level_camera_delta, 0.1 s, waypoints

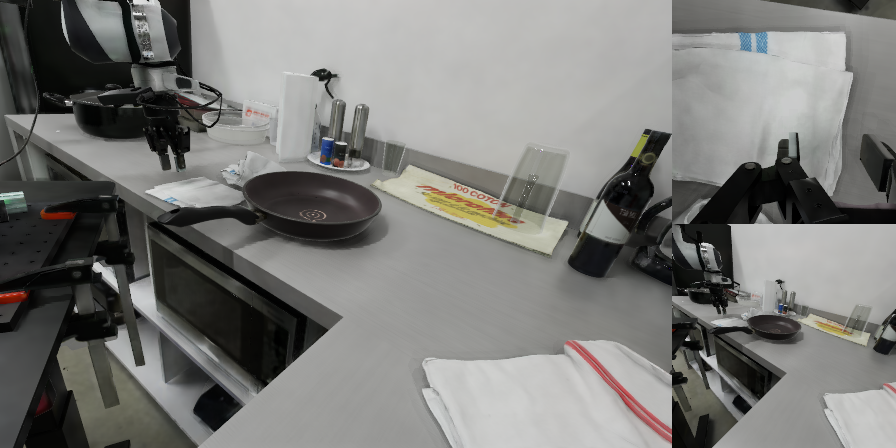R -357 272 781, 18 98 -9, -87 20 46, 49. Camera 323, 6 43 90, 99 -14 0

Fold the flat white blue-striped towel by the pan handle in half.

R497531504502500502460
